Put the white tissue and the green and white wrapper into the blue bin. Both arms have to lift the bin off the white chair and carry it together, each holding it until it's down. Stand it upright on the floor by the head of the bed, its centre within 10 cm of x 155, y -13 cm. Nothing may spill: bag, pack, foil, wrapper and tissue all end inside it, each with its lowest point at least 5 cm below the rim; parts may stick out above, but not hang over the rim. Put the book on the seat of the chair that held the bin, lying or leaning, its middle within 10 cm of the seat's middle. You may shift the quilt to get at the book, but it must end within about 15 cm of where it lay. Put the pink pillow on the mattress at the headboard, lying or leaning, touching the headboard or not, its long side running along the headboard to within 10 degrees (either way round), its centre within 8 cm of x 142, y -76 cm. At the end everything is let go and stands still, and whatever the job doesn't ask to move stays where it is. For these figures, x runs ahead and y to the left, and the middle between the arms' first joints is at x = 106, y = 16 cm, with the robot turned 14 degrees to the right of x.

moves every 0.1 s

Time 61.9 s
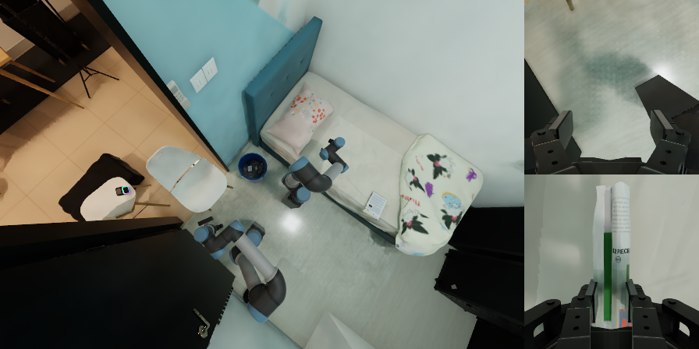C577 R635850379501600500590500456023 L418805223500600500591500541066

R384492498500520501490
R384494498500520501490
R386496498499519501490
R388498498499519501490
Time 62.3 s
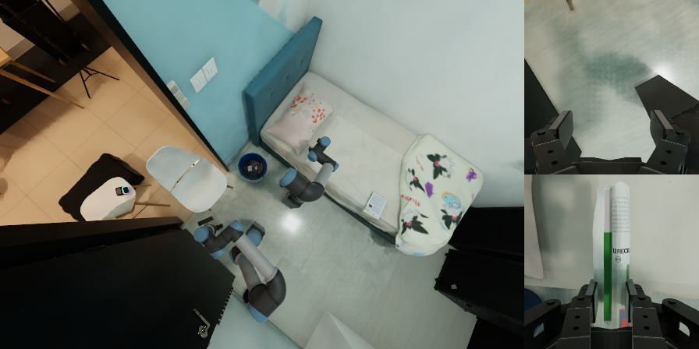C577 R608847379500600501582500442023 L418805223500600500591500541066

R400501498499517500490
R411502498499515500490
R421504498500513500490
R428505498500512500490
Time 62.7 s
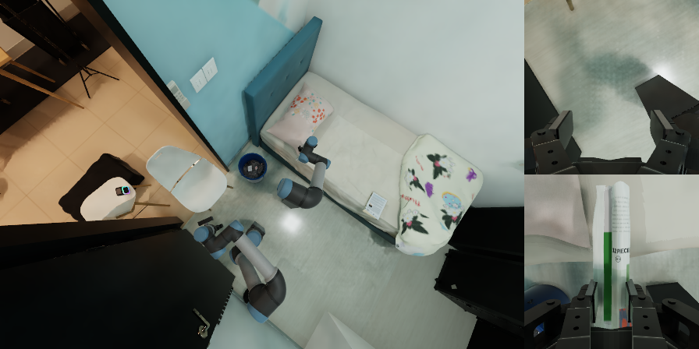C577 R585847379500600500573500432023 L418805223500600500591500541066

R421508498500513500490
R413511499500515500490
R403517498499517500490
R396522497499518500490
